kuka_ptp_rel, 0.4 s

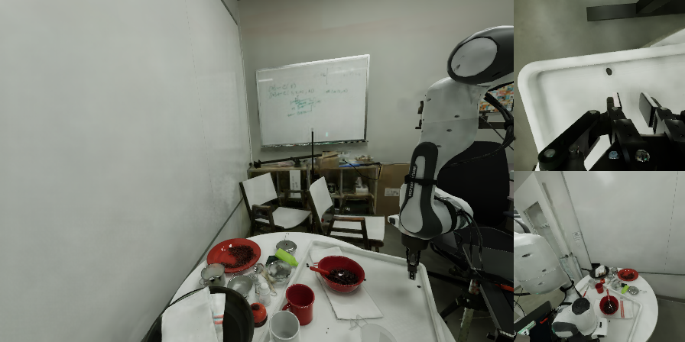R joints -31 41 -1 -144 10 182 -38, 323 -230 67, -4 1 -100, 7 100 0, 24. Camera 394 566 632, 56 -79 -24, -82 -56 -8

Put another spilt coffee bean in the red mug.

PTP_REL {A1 -2.82, A2 4.01, A3 -0.30, A4 1.98, A5 -2.19, A6 1.81, A7 -1.90}
GRIP(23.6)
